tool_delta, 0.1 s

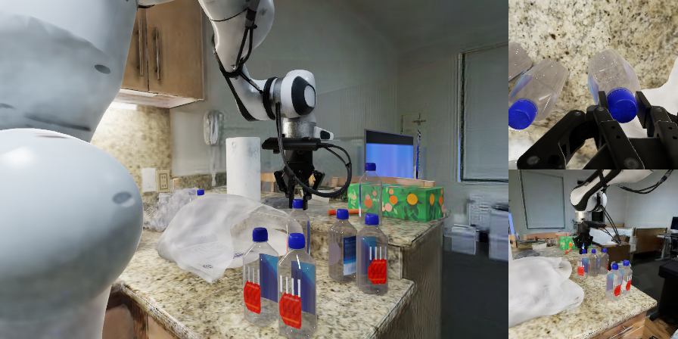R 116 133 746, -2 100 -1, -88 -1 47, 31. Camera 209, 0 5 100, 100 2 0

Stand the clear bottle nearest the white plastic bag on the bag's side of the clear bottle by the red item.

R552510499501498477469
